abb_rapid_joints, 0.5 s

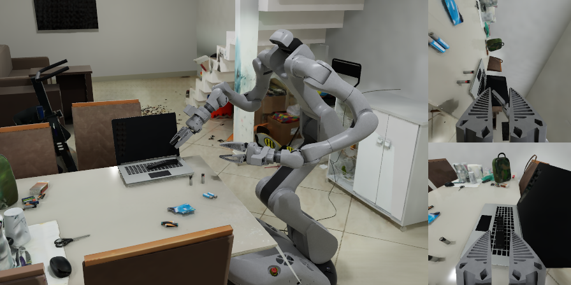R joints -64 -32 2 -142 69 -66 -45, 506 -193 131, 76 11 -65, 15 -99 1, 52. L joints 105 27 -1 -124 -97 17 -26, 350 82 173, 82 -58 2, -4 -2 100, 48. Camera 972 1692 843, -32 -88 -34, -94 34 0
T_ROB_R: MoveAbsJ [-64.1,-32.4,1.6,-142.4,69.2,-65.7,-45.2], vmax, fine, tool0;
T_ROB_R: g_MoveTo 52.0;
T_ROB_L: MoveAbsJ [105.2,27.1,-1.0,-124.4,-97.0,17.5,-26.0], vmax, fine, tool0;
T_ROB_L: g_MoveTo 48.4;

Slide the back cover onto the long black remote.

Stop;
